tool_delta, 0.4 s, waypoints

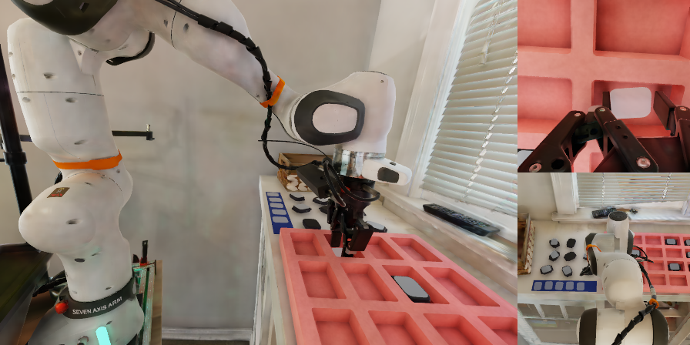R 195 262 385, 0 100 -1, -8 1 100, 49. Camera 286, 2 26 97, 100 -7 0

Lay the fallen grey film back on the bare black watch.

R496498507500500500460
